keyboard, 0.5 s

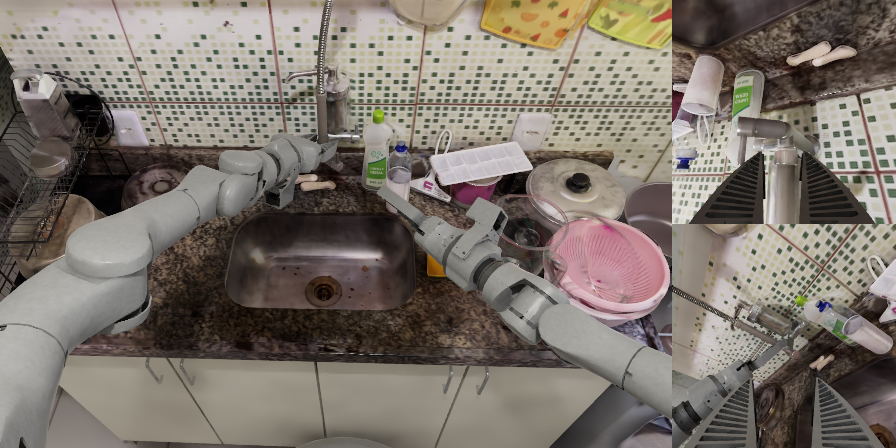R 90 769 655, -53 24 81, 53 84 10, 68. L -50 814 871, 39 48 78, -89 0 45, 43. Camera 1030, -2 79 62, 100 3 0

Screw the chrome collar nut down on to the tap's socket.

R> z2 L> z3
